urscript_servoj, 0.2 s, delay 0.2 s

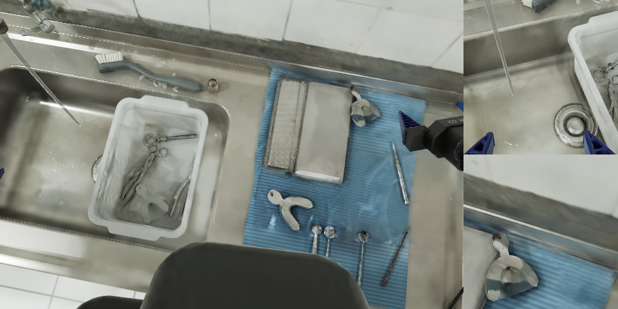R joints -18 -47 -27 -131 -61 92 -83, 433 -319 316, 75 22 -62, 28 -96 0, 103. L joints 66 51 67 -132 121 47 132, 254 419 314, 77 -27 -58, -33 -94 -1, 58. Camera 135 -4 935, 28 3 -96, 11 -99 0
servoj([-0.3109, -0.8253, -0.4780, -2.2805, -1.0602, 1.6058, -1.4449]) # right
rq_move(0) # right
servoj([1.1525, 0.8895, 1.1705, -2.3035, 2.1176, 0.8210, 2.3111]) # left
rq_move(113) # left

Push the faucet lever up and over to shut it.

servoj([1.1855, 0.9575, 1.1040, -2.3690, 1.9648, 0.6290, 2.1721]) # left
rq_move(255) # left
